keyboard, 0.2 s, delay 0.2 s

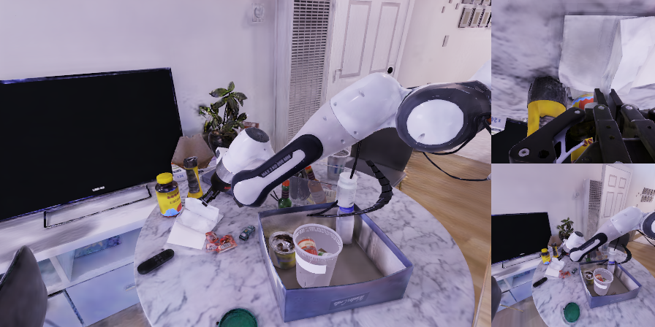R -154 505 719, -52 81 27, -43 2 -90, 8. Camera 591, -2 45 89, 100 3 0

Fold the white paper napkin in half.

> d1 f1 w3 x8
